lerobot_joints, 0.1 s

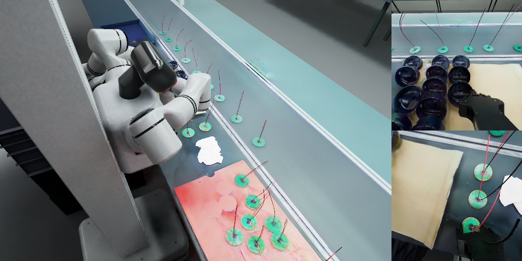R joints 107 129 -143 -61 -101 -74 267, 143 127 17, -1 2 -100, 26 -97 -2, 56. L joints 28 -103 68 111 126 71 -155, 245 435 36, 54 1 -84, 1 -100 0, 3. Camera -69 -610 869, 29 62 -73, 91 -42 0
{"right_j1.pos": 106.9, "right_j2.pos": 129.3, "right_j3.pos": -142.8, "right_j4.pos": -61.4, "right_j5.pos": -101.0, "right_j6.pos": -74.2, "right_j7.pos": 267.1, "right_grip.pos": 86, "left_j1.pos": 27.5, "left_j2.pos": -103.1, "left_j3.pos": 67.9, "left_j4.pos": 110.7, "left_j5.pos": 126.5, "left_j6.pos": 70.8, "left_j7.pos": -155.1, "left_grip.pos": 4}

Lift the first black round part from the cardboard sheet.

{"right_j1.pos": 107.1, "right_j2.pos": 129.2, "right_j3.pos": -143.7, "right_j4.pos": -61.0, "right_j5.pos": -99.9, "right_j6.pos": -73.1, "right_j7.pos": 266.8, "right_grip.pos": 100, "left_j1.pos": 27.5, "left_j2.pos": -103.1, "left_j3.pos": 67.9, "left_j4.pos": 110.7, "left_j5.pos": 126.4, "left_j6.pos": 70.8, "left_j7.pos": -155.1, "left_grip.pos": 0}
